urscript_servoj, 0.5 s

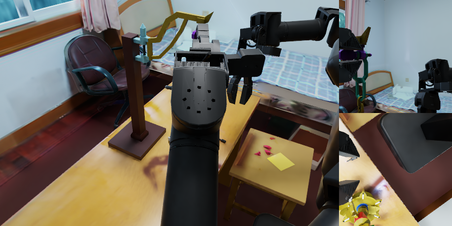R joints -97 -78 96 -112 -22 -24 80, 357 -201 218, -12 43 -90, 56 77 30, 44. L joints -72 68 -44 -132 9 2 -26, 427 20 528, 51 -86 0, 0 0 -100, 20. Camera 149 592 760, 43 -66 -61, -84 -55 0
servoj([-1.6962, -1.3595, 1.6790, -1.9560, -0.3870, -0.4153, 1.4041]) # right
rq_move(151) # right
servoj([-1.2527, 1.1831, -0.7756, -2.3043, 0.1505, 0.0410, -0.4568]) # left
rq_move(208) # left

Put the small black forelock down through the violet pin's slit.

servoj([-1.6504, -1.2978, 1.7210, -2.0301, -0.1058, -0.4186, 1.3285]) # right
rq_move(140) # right
rq_move(215) # left
